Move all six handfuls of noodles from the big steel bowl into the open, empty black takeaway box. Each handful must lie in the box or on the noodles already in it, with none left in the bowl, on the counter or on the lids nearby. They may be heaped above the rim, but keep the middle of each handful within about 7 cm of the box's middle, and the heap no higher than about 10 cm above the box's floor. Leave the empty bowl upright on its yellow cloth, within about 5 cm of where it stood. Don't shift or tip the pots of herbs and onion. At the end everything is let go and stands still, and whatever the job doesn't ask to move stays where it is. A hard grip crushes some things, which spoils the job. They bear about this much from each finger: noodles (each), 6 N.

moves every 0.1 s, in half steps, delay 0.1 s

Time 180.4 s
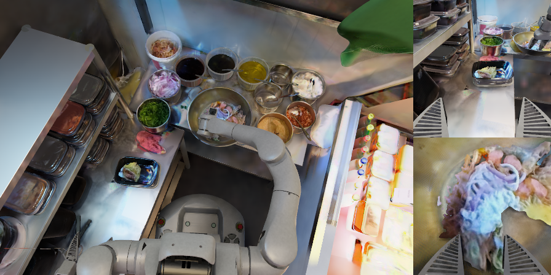C569 R508843388508595530598499478065e562724314 L395784258511557582599500486118e427667170

R502512502
R500512502
R500512502
R500512502
R502512502
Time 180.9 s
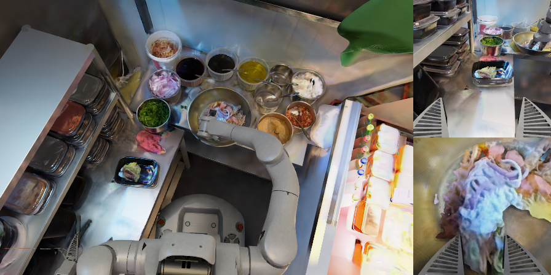C569 R508847388508595530598499478065e561727313 L395784258511557582599500486118e427667170

R502508502
R502504502500502500493
R500500502500502500493
hold
hold
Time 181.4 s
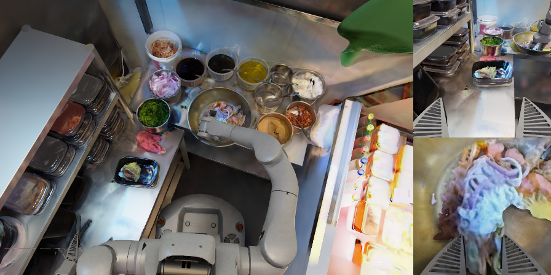C569 R509848388508595530597499478058e560727313 L395784258511557582599500486118e427667170

hold
hold
R500500500500500500493
R500500502500500500493
R500500502500500500496
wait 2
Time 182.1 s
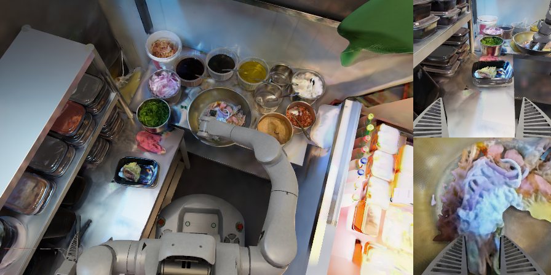C569 R509848388508595530597499478053e561727313 L395784258511557582599500486118e427667170

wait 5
R500484502
R502470504
R505448510
R509436512
R509428514
R509426514
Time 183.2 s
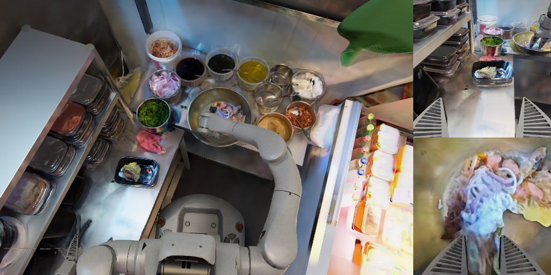C569 R509838389508595529597499478053e563722314 L395784258511557582599500486118e427667170

R507454512
R504482508
R502496502
R502496500
R502496502
hold
